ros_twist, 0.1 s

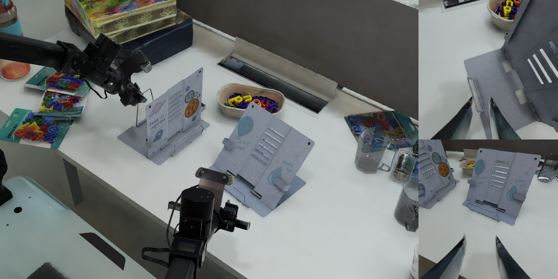R 249 -193 124, 85 30 -43, 33 -94 0, 39. L 419 195 102, 62 -27 -74, -40 -92 0, 22. Camera -370 -648 1054, 57 44 -70, 62 -79 1

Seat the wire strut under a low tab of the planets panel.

right_twist: {linear: {x: 0.000, y: 0.000, z: 0.000}, angular: {x: 0.00, y: 0.00, z: 0.00}}
right_gripper: {position: 0.040}
left_twist: {linear: {x: -0.007, y: -0.062, z: -0.006}, angular: {x: -0.15, y: -0.18, z: -0.22}}
left_gripper: {position: 0.026}
